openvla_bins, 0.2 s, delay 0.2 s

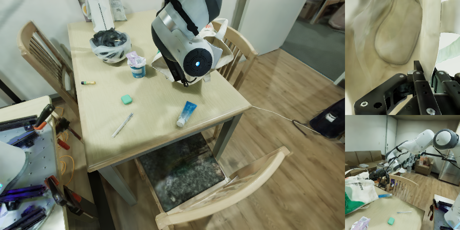R 72 -298 680, 3 -53 85, -45 -77 -46, 12. Camera 590, 0 -63 -78

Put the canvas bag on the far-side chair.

125 130 149 139 126 126 1
